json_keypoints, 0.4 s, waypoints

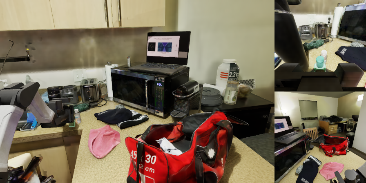R 391 451 65, 62 74 -27, 76 -65 0, 36. Camera 115 -529 561, 61 72 -34, 75 -65 -4
{"arm": {"points": [316.2, 362.8, 97.6, 369.5, 469.1, 65.2, 412.3, 433.0, 65.4]}}

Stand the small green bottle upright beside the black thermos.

{"arm": {"points": [317.5, 367.5, 86.1, 384.9, 463.0, 57.1, 400.2, 450.1, 57.2]}}
